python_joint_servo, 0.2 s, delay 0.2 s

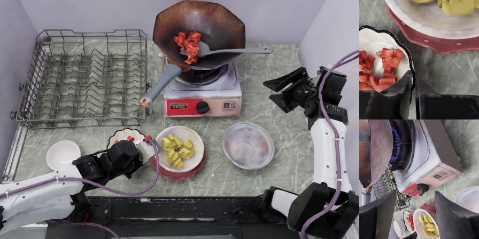R joints -18 67 57 -28 -31 46, 334 -298 236, 81 28 -52, -32 -52 -79, 53. L joints -55 51 19 -12 -9 7, 163 124 50, 53 -49 -69, -79 -58 -20, 6. Camera -179 23 956, 48 -4 -87, -1 -100 4
right.servo_j([-0.317, 1.166, 0.996, -0.490, -0.538, 0.800])
right.gripper.move(0.053)
left.servo_j([-0.956, 0.895, 0.331, -0.218, -0.150, 0.126])
left.gripper.move(0.006)

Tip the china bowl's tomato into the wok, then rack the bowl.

right.servo_j([-0.204, 1.247, 1.151, -0.407, -0.408, 1.009])
right.gripper.move(0.054)
left.servo_j([-0.961, 0.854, 0.439, -0.374, -0.149, 0.124])
left.gripper.move(0.000)
